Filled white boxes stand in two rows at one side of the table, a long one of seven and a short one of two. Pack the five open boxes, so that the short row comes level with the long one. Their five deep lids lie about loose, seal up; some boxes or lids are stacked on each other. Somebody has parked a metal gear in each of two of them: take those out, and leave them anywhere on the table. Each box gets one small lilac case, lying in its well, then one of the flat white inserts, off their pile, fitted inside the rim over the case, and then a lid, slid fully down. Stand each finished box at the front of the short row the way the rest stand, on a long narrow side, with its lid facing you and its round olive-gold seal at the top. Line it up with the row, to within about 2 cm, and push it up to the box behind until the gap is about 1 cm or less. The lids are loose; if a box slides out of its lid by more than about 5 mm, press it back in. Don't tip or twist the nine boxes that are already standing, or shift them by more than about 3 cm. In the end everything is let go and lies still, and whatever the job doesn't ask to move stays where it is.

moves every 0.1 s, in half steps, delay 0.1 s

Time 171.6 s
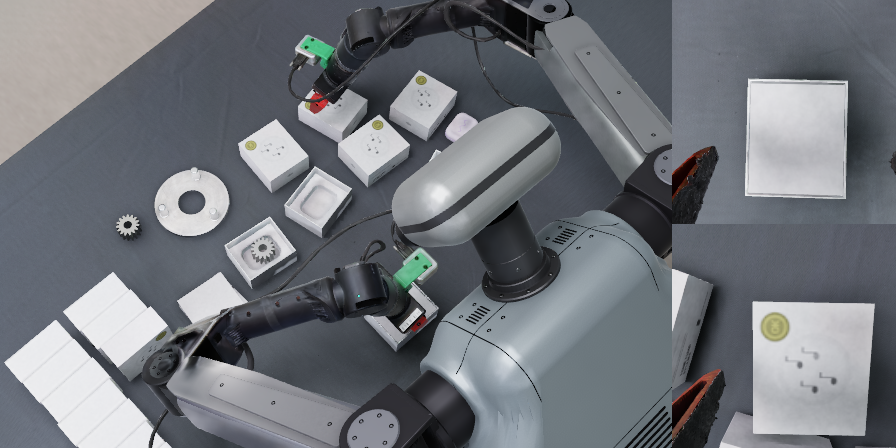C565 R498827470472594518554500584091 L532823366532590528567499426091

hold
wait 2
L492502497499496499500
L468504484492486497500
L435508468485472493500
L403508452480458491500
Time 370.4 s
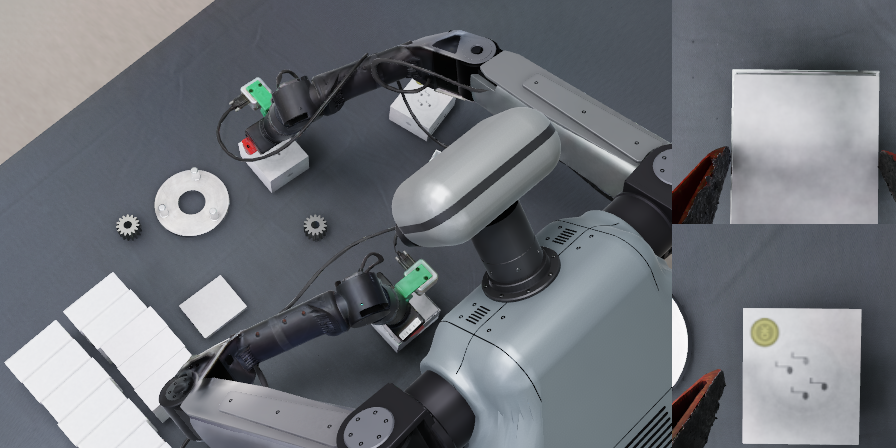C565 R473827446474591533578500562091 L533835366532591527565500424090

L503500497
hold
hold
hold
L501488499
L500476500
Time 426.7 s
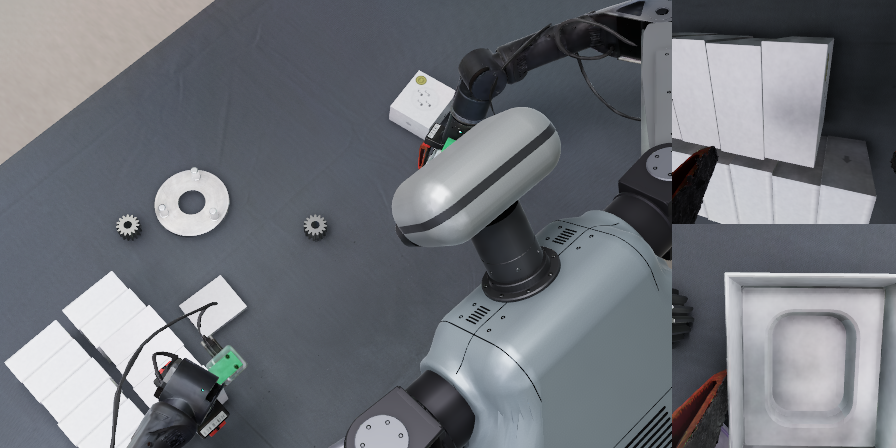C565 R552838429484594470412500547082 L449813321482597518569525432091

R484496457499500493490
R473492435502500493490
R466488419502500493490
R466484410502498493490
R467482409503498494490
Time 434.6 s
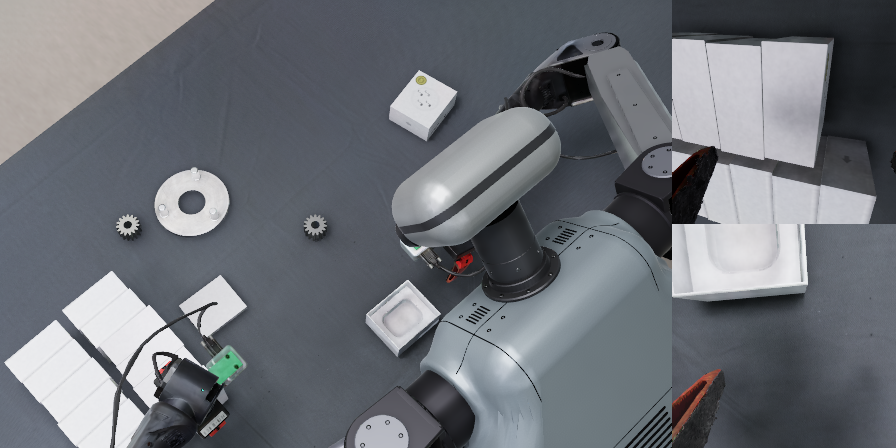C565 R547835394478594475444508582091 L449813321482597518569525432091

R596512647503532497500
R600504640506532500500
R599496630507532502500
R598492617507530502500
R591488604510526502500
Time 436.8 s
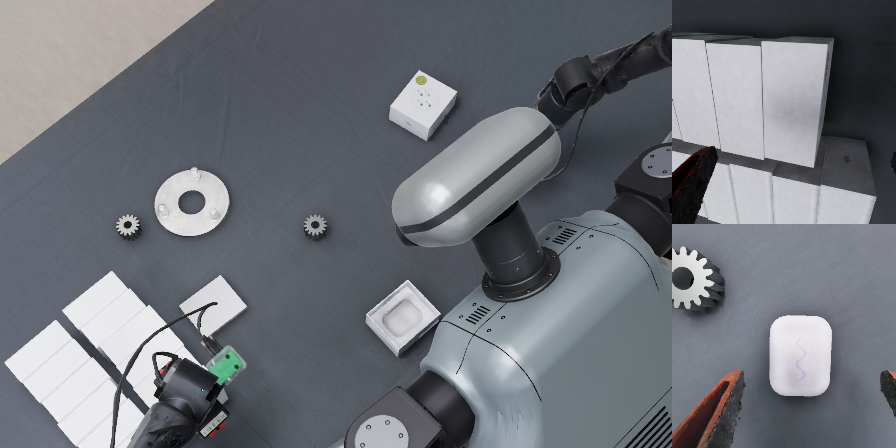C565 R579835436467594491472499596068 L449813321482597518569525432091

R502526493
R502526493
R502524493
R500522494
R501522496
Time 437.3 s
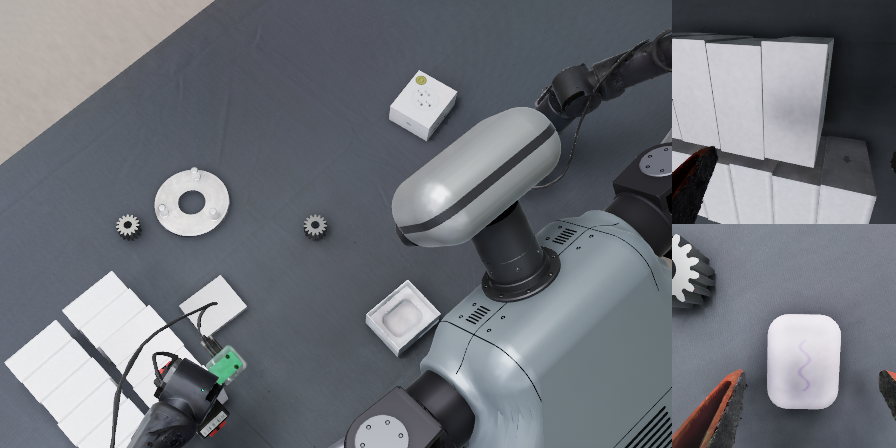C565 R579840435467594491472499596068 L449813321482597518569525432091

R500522497
R500518494
R500516494
R500516494
R500516497
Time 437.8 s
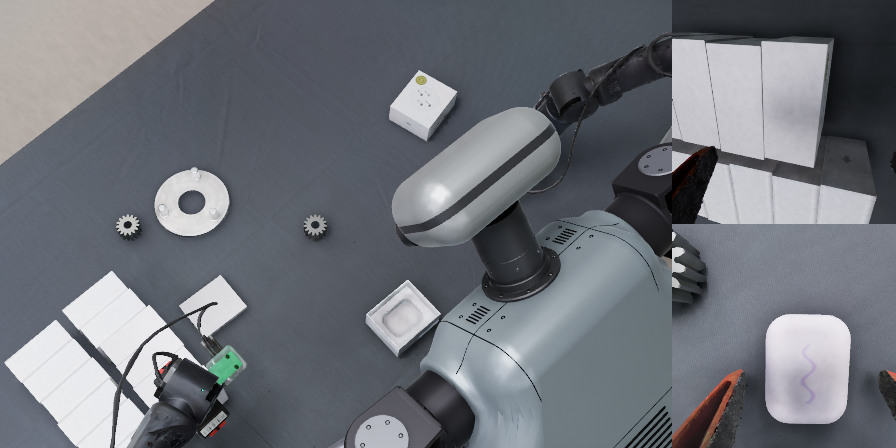C565 R579844435467594491472499596068 L449813321482597518569525432091

R500512494
R500510494
R500508497
R500506497499502499460
R500504497499500499460
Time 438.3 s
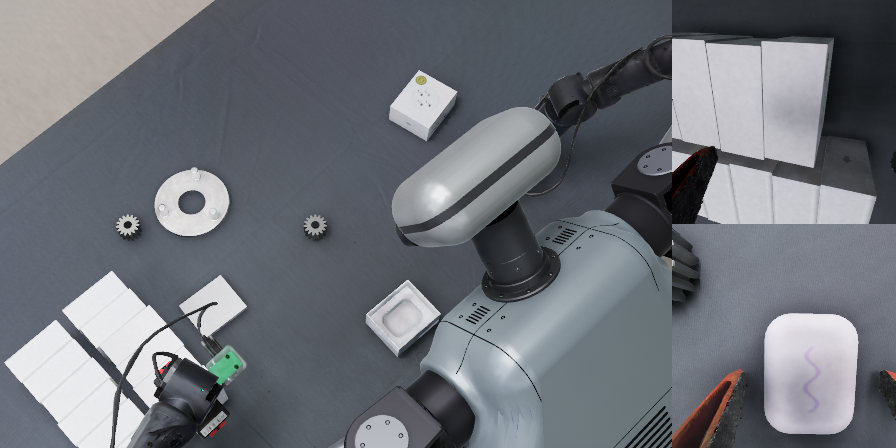C565 R579846435467594491473500596055 L449813321482597518569525432091

R500502497500500500460
R500502497500500500460
R500502497499500499460
R500502497499500499460
R500490497
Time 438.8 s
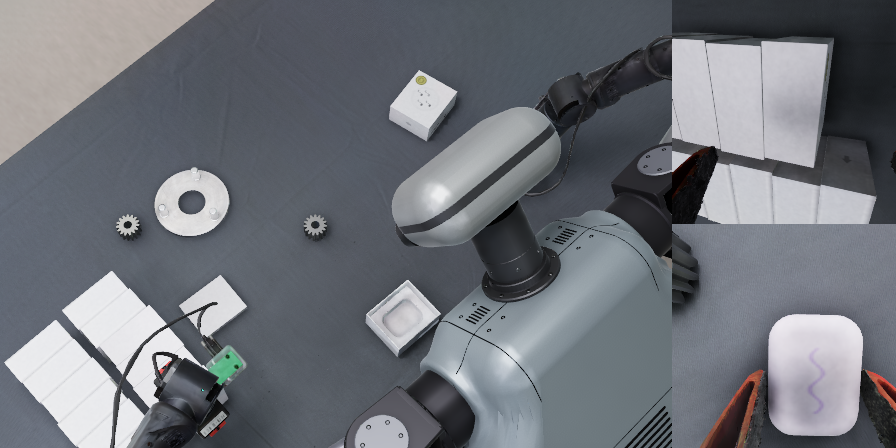C565 R579846435467594491473499596046 L449813321482597518569525432091

R499478499
R500472500
R497478503
R499486504
R500492503
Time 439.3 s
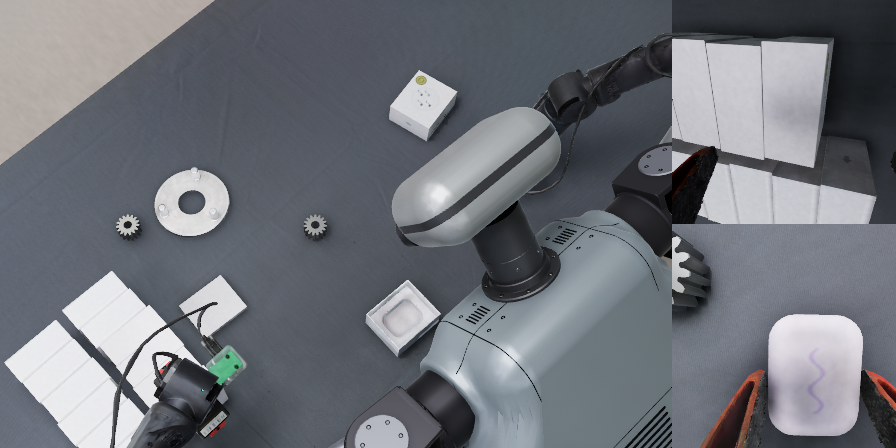C565 R579843435468594490473501596046 L449813321482597518569525432091

R499492501
R499494501
R499494501
R500496503
hold
hold
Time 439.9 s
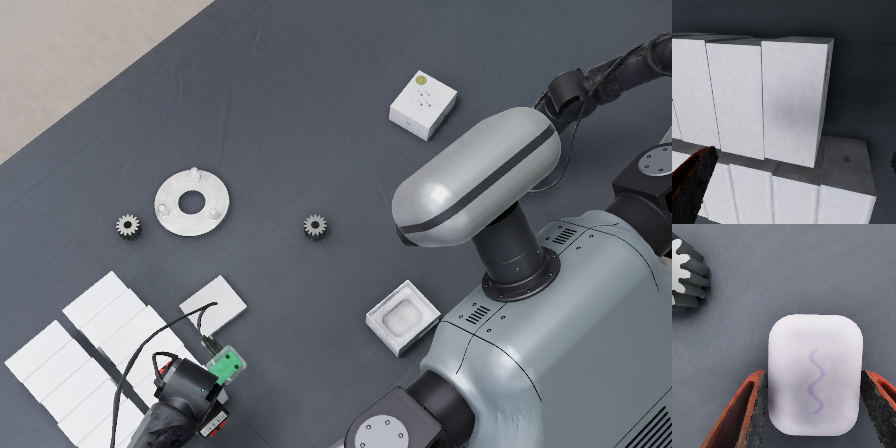C565 R579842435467594490473500596046 L449813321482597518569525432091

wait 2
R483486488
R447452463493496501490
R412410432489488503490
R401384415491480503490
R418386421499476501490
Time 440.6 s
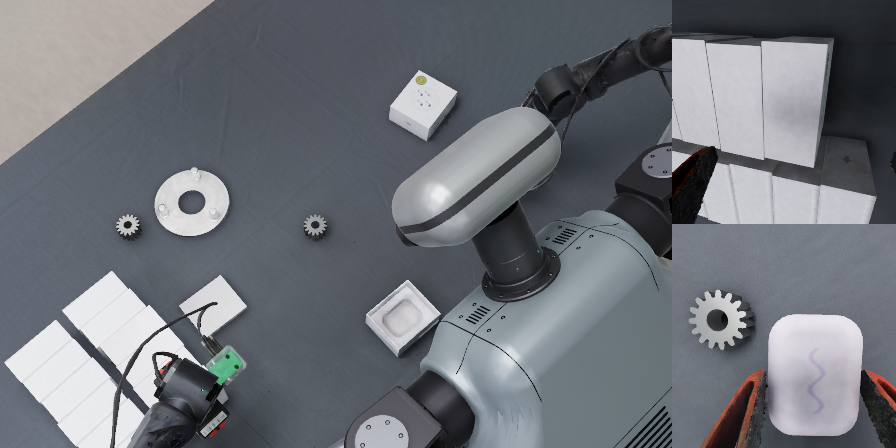C565 R570829424471594483470508595046 L449813321482597518569525432091

R447418451504480501490
R471460481504488504490
R486486497
R496498501
hold
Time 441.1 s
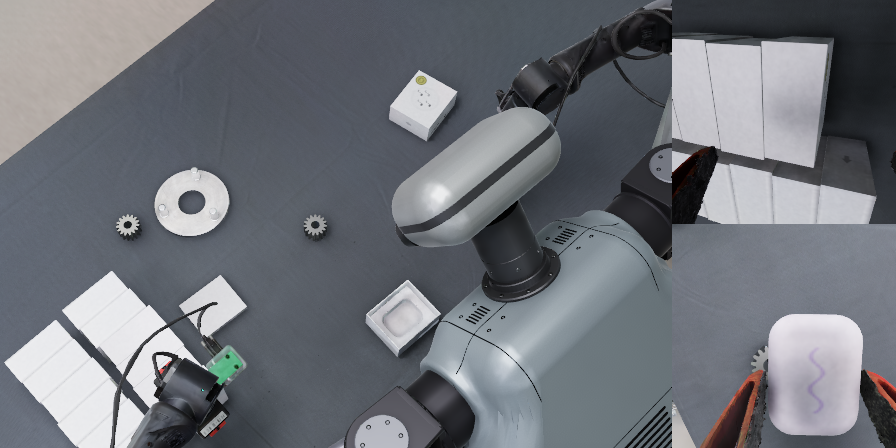C565 R563819417472594481461506592046 L449813321482597518569525432091

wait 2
R494504494500500497490
R483512480501494496490
R467524460501486496490
R449534433501480496490
R436542406500474494490
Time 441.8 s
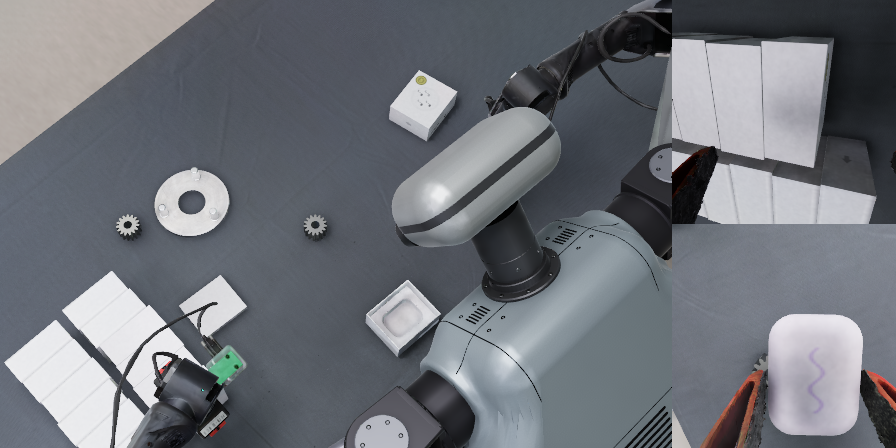C565 R558822412476595483456505590046 L449813321482597518569525432091

R424542382500470497490
R418536365500470500490
R418526348499472504490
R423514341497474508490
R431504344494478511490
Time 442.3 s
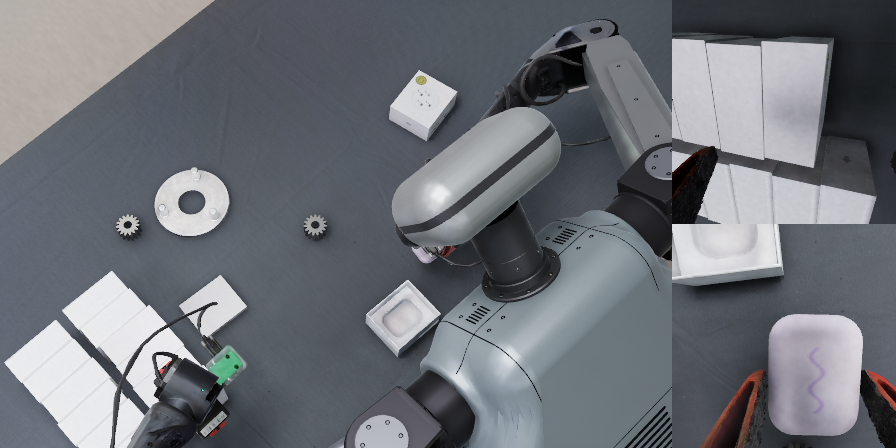C565 R541829386479596482440502580046 L449813321482597518569525432091

R444496359494482511490
R459492386494486508490
R476492420494492506490
R488496459
R497502486
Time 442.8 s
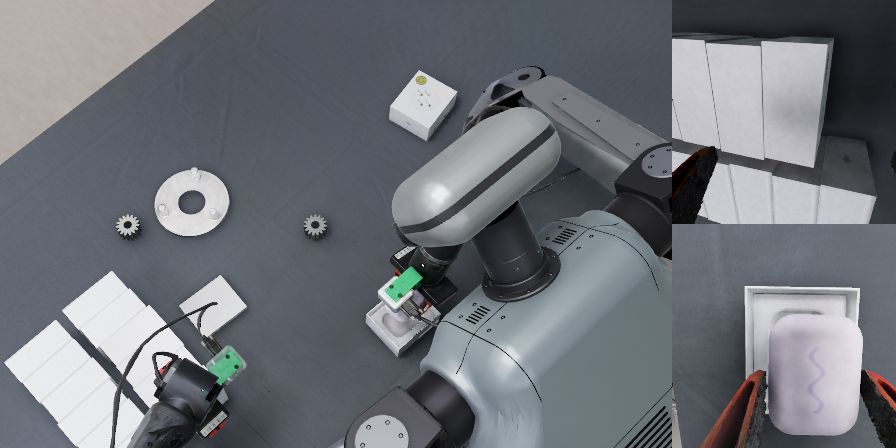C565 R532828364475594477433500574046 L449813321482597518569525432092

R500502497
hold
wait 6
R500510500
R501530501
R504536501501498499490
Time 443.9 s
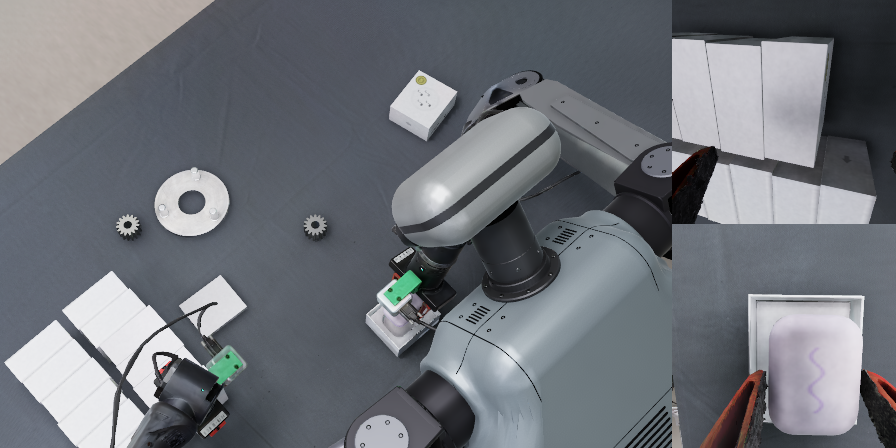C565 R532830364474594478433499574046 L449813321482597518569525432092

R507524499
R504508499
hold
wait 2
R500506500
R501510501
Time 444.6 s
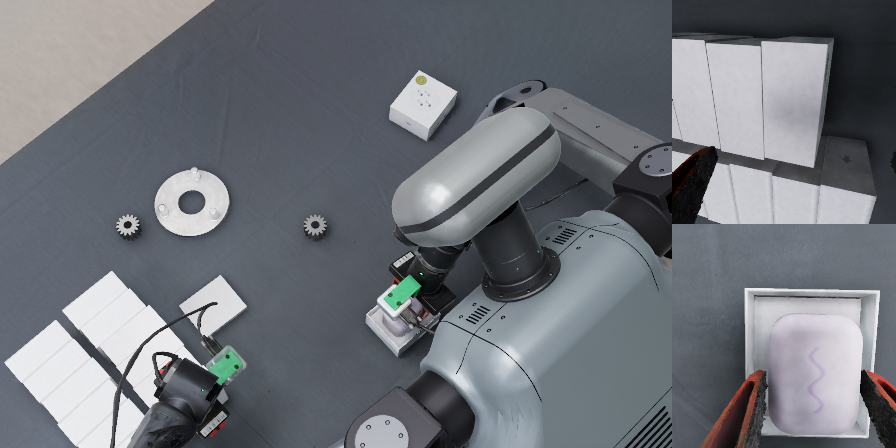C565 R532833364475594478433499574046 L449813321482597518569525432092

R501514501
R501514501
R501516501
R501516499
R503516497
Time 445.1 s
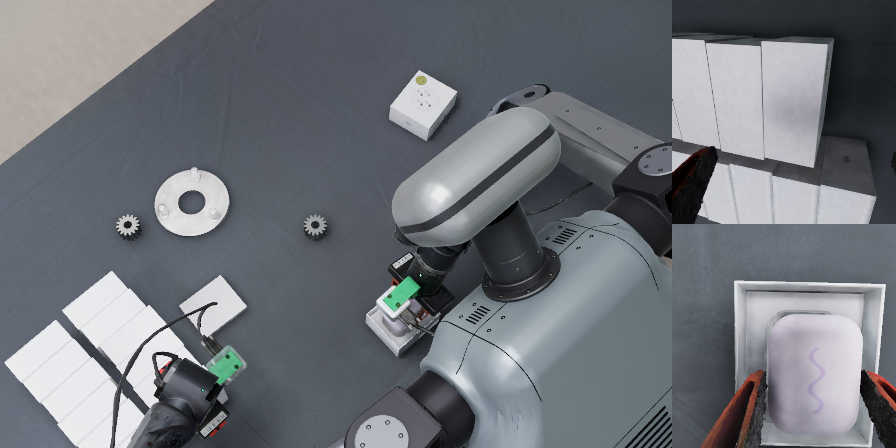C565 R532836365475594479433499574046 L449813321482597518569525432092

R503516497
R503518497
R501518499
R503510497497502500514
R503504497499502501507
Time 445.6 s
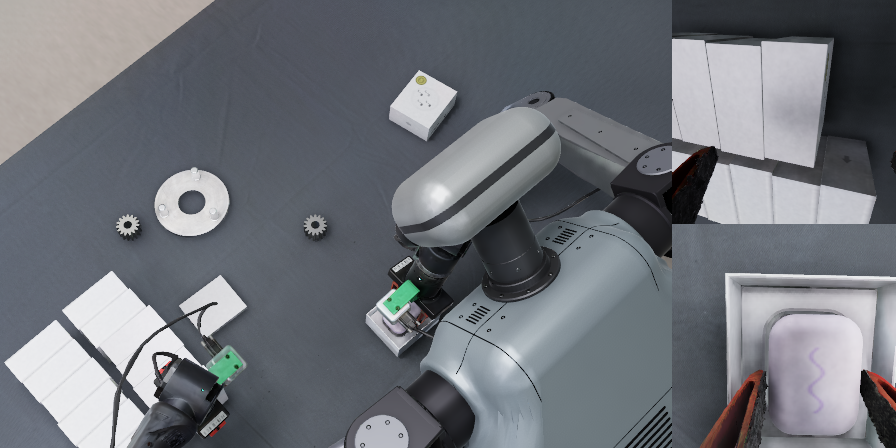C565 R533840365475594478433499574047 L449813321482597518569525432092

hold
hold
hold
hold
R501488499
R500476500
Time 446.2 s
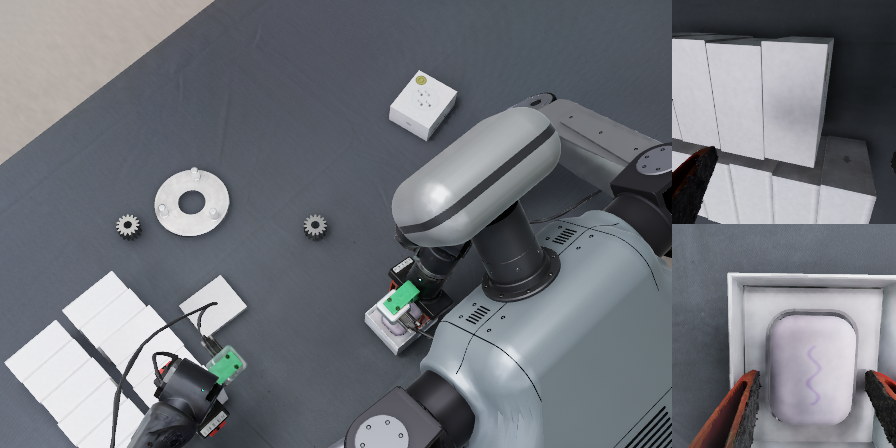C565 R533840365474594478434499575053 L449813321482597518569525432092

R499466499
R494464503
R494464503
R494462500
R494462500
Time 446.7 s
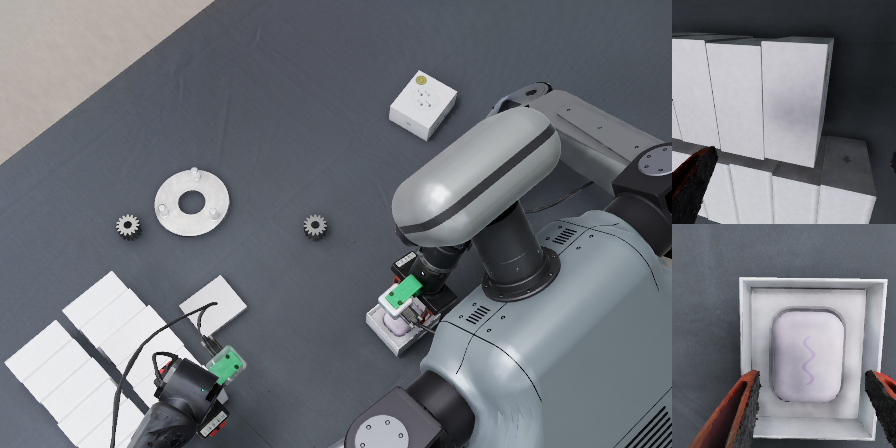C565 R533833365475594478435501576053 L449813321482597518569525432092

R493462501
R494462503
R494470503
R494474500501496501539
R496474499501498501539
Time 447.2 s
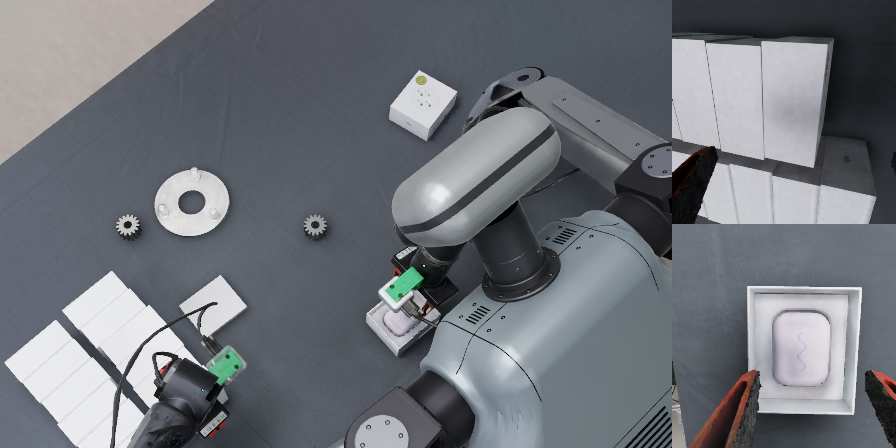C565 R533827366476594478434500575066 L449813321482597518569525432092

R496480499501498501526
R496488499500498503508
R497494500
R499496499
R499496499
R499496499
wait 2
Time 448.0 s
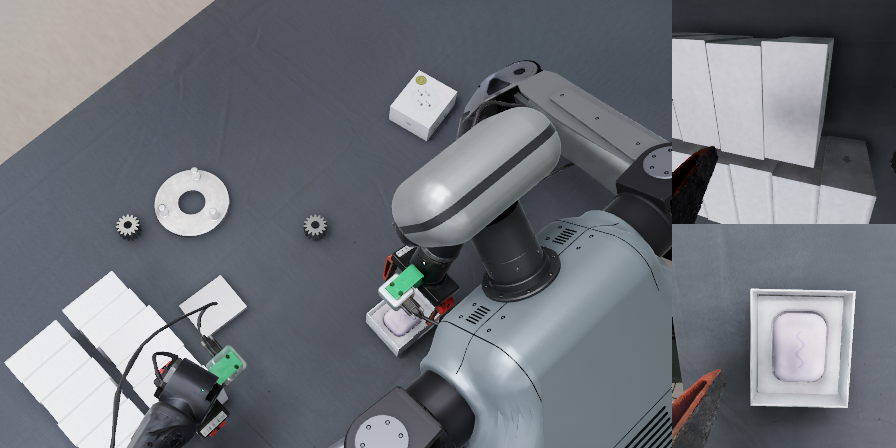C565 R533824365475594478434500575091 L449813321482597518569525432092

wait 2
R500500500511460509500
R500500500521422519500
R500500500524412522500
R500500500525412520500
R500500500514450511500
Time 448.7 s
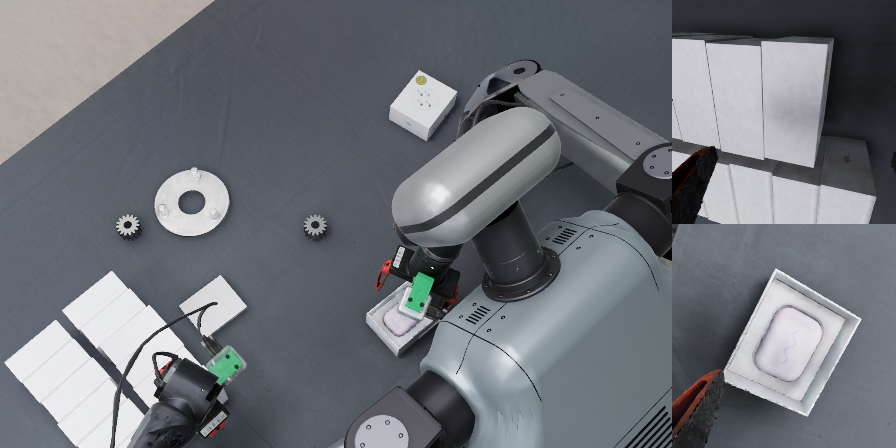C565 R533824365475594478404479521091 L449813321482597518569525432092

R500500500503488503500
hold
hold
R498506507501500499500
R495516527504500493500
R494528554509500486500
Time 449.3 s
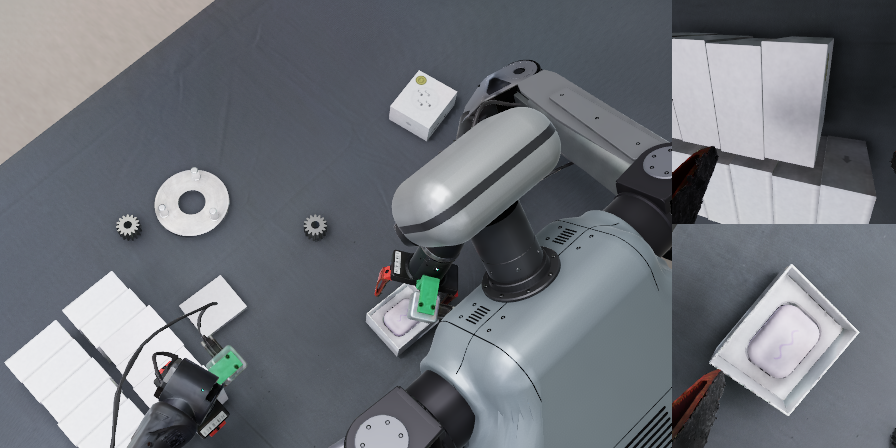C565 R533825366476595478403479513091 L449813321482597518569525432092

R489540589512504480500
R489546617510508476500
R493546644507514473500
R499542665505518473500
R505532680500522475500
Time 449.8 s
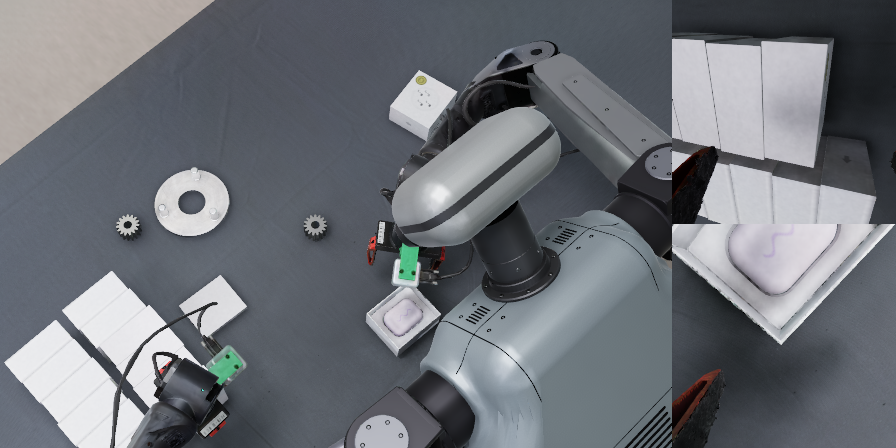C565 R531835391495598483401498514091 L449813321482597518569525432092

R510520691496528479500
R516506697493532487500
R523492698492536494500
R527480694492538500500
R530472688491538506500
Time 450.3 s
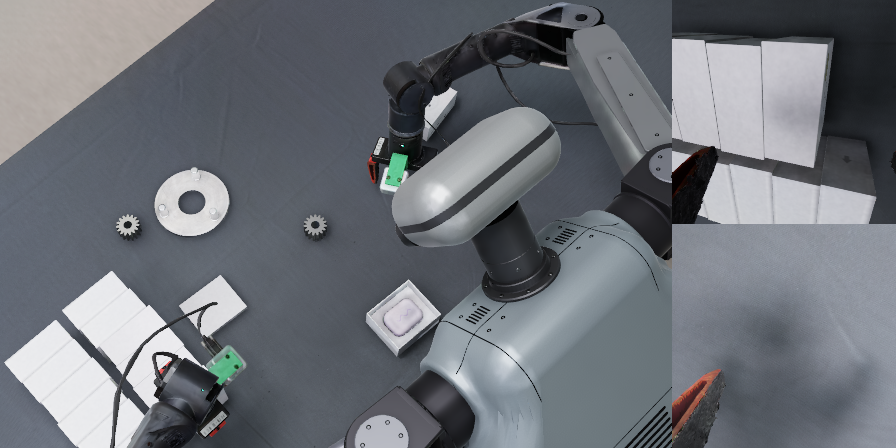C565 R534836433500596474406510534091 L449813321482597518569525432092

R535466673493536513500
R538462656496532516500
R538464631498528513500
R531470601500524511500
R522480563500514508500
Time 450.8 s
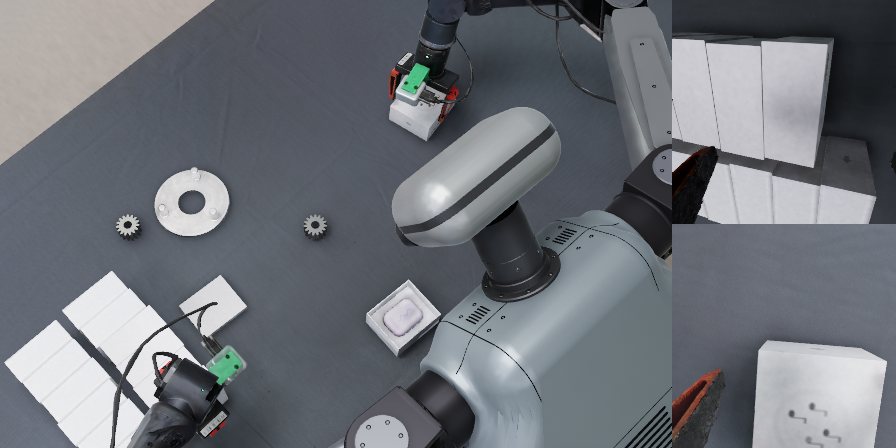C565 R541828466483594471416502554091 L449813321482597518569525432092

R512492530500508503500
R504498510
hold
hold
hold
hold
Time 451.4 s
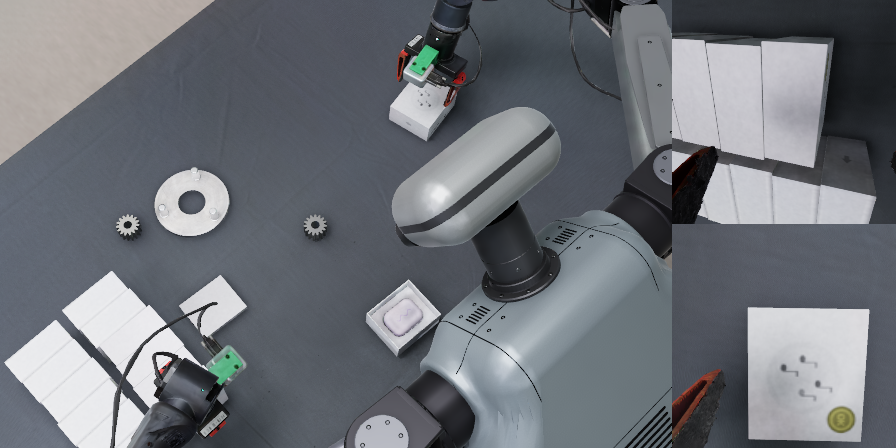C565 R543827470481594471417500556091 L449813321482597518569525432092

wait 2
L497504508499502496500
L494514531499504487500
L489524561497508477500
L490526588498512472500
L494520600502510470500
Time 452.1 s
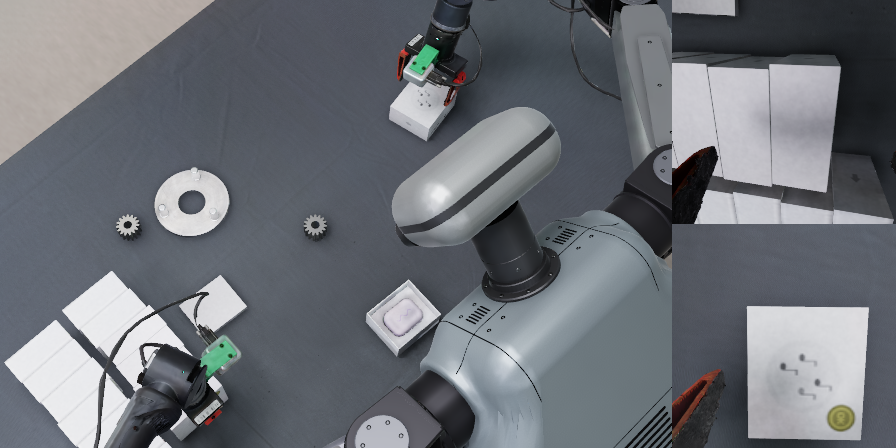C565 R543827470481594471418500557091 L448817330497599516568514428092

L499512596505508473500
L498506566504506482500
L498502533502502493500
L498500510
hold
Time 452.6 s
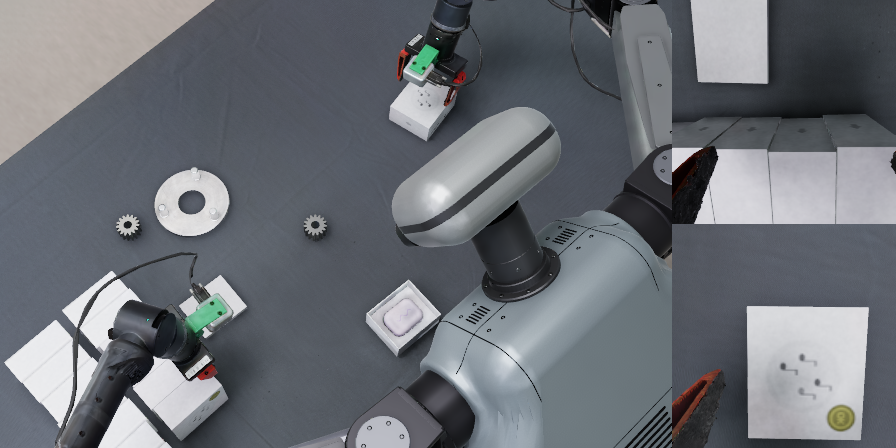C565 R543827470481594471418500557091 L449819343511598518565507425092

hold
hold
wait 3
L500506511501500496500
L502524542504502487500
L506548581507506479500
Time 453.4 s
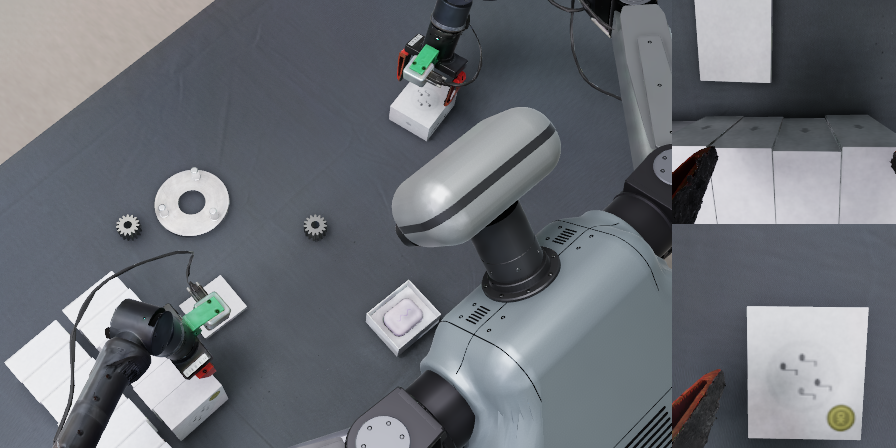C565 R543827470481594471418500557091 L447820346514597519566506425092

L513568608510506473500
L518572619513504473500
L518562605510502479500
L516542571507500487500
L511520534504500493500
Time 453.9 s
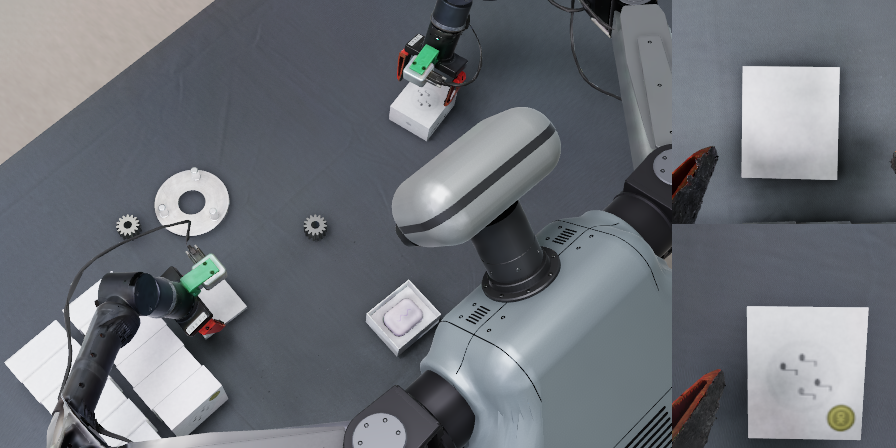C565 R543827470481594471418500557091 L450834370532591527565500424092

L507508507
L499504499
hold
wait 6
L499520499
L499558499
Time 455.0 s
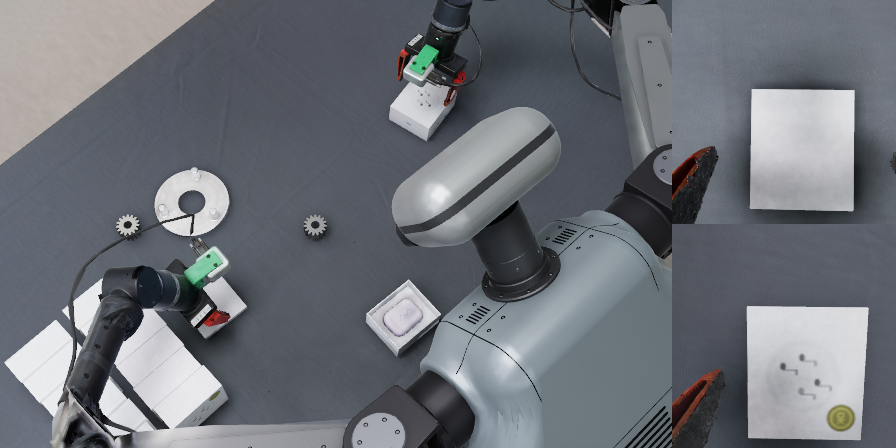C565 R543827470481594471418500557091 L450836371533590528565500424092

L500572497
L506542500
L504508507
L500496508
L498496507
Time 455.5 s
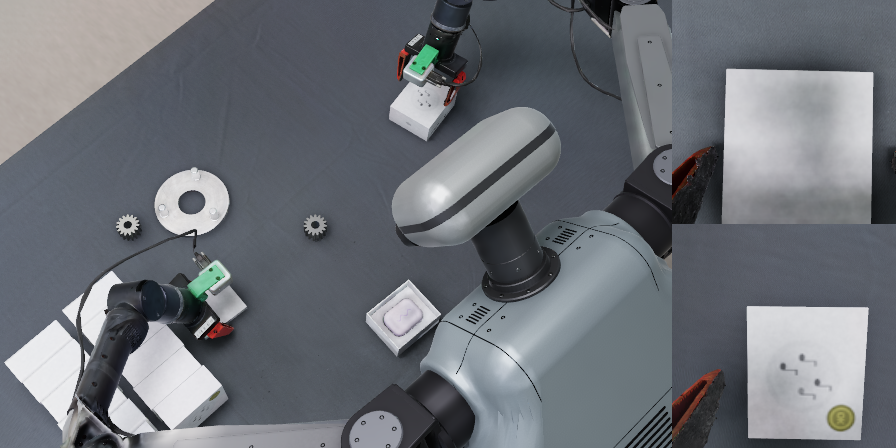C565 R543827470481594471418500557091 L451845370534590527565498424092

L498496507
L498496507
L500498506
hold
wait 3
L500500500499500501460
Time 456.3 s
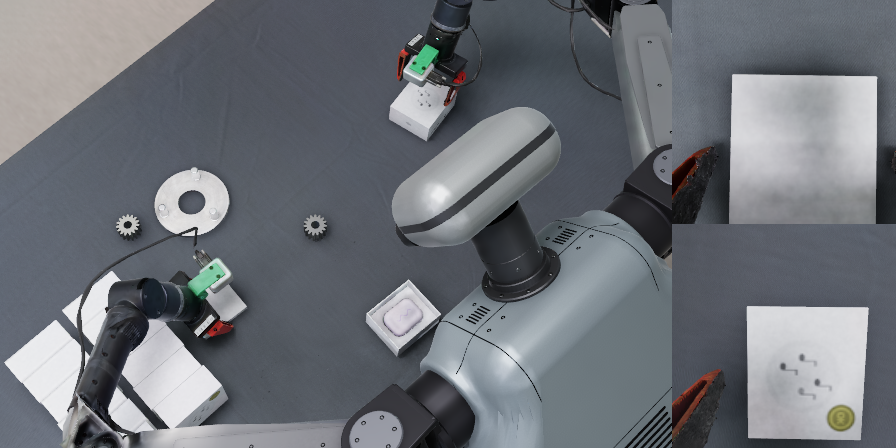C565 R543827470481594471418500557091 L451845370534590527565499424092

L500500500499500501460
L501500499500500500460
L501500499500500500460
L500500497500500500460
L500500497500500500460
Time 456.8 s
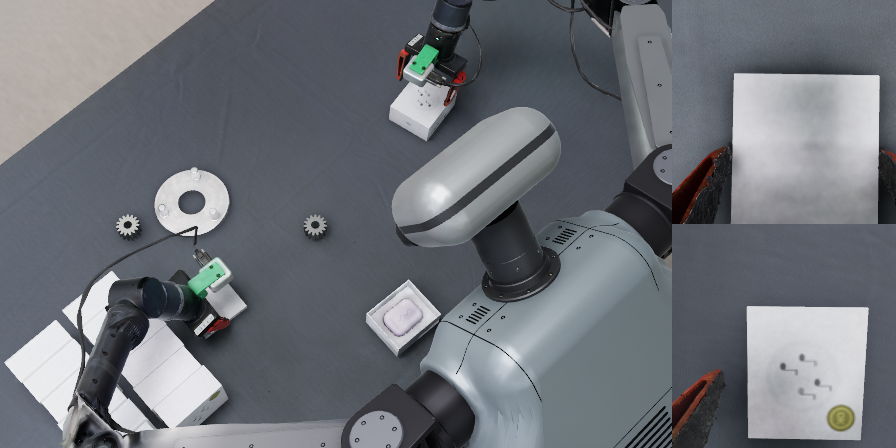C565 R543827470481594471418500557091 L450845371533590527565499424076

L501488499
L503476500
L500472500
L497484497
L499496496
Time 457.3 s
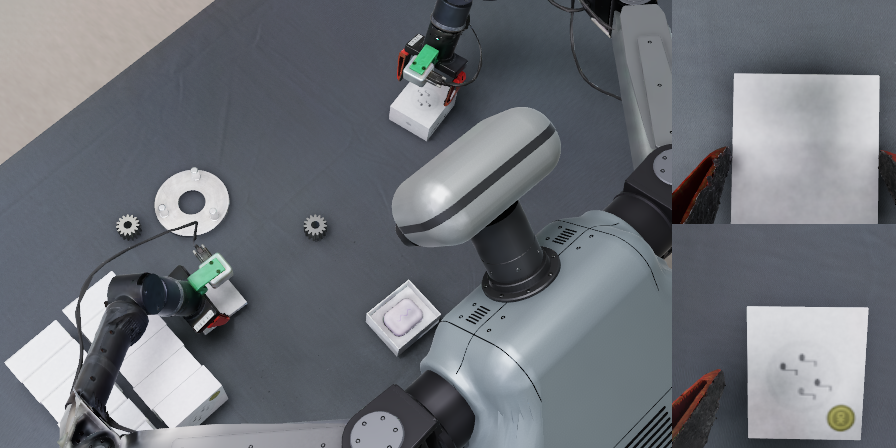C565 R543827470481594471418500557091 L450841371533590528565500424076

hold
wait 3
L507498499
L528496503496502499490
L556494506493504496490
L586492514490506496490
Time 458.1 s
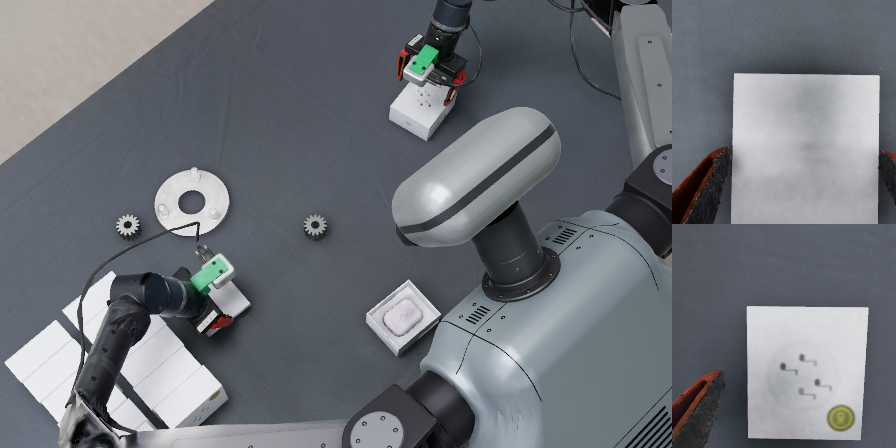C565 R543827470481594471418500557091 L455841370534591525566496425076

L610488516490510496490
L627482513489512497490
L631478506489510500490
L634474500490510501490
L632470495493510501490
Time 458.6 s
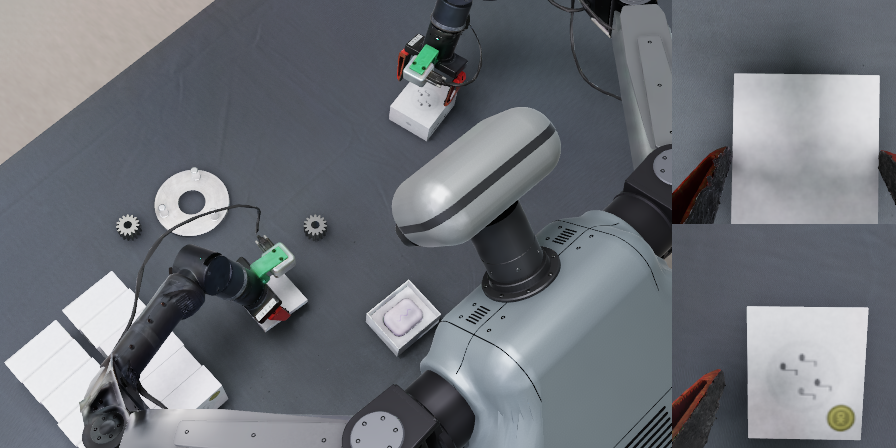C565 R543827470481594471418500557091 L483836371537592512563485424076

L622468490494510503490
L612468486497508506490
L599468484500506506490
L585470484501504504490
L567474485
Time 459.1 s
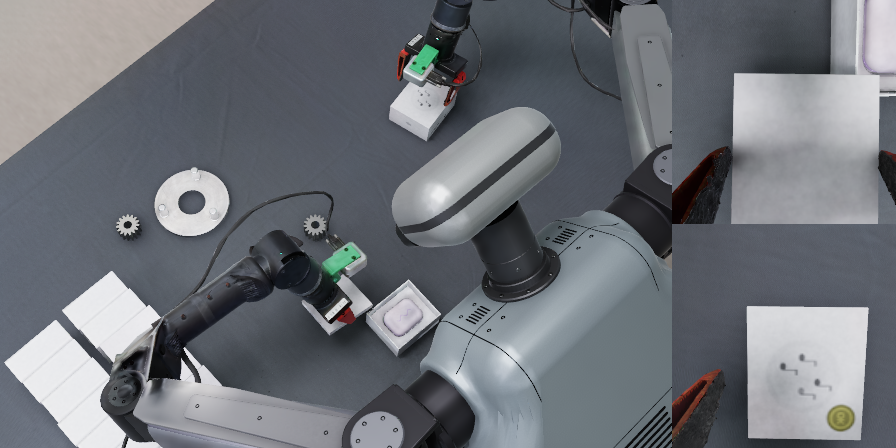C565 R543827470481594471418500557091 L508829366533594507562484423076

L548480489504502501490
L528488495
L513494499
L506498503
L503500503
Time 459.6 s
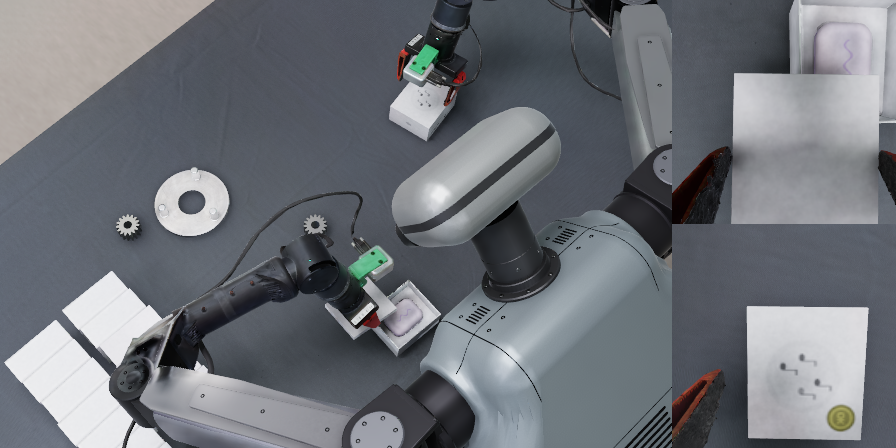C565 R543827470481594471418500557091 L515826364533594508562485423076

L503500503
hold
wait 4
L520504495501500501490
L561506482506496503490
L601500472510492499490
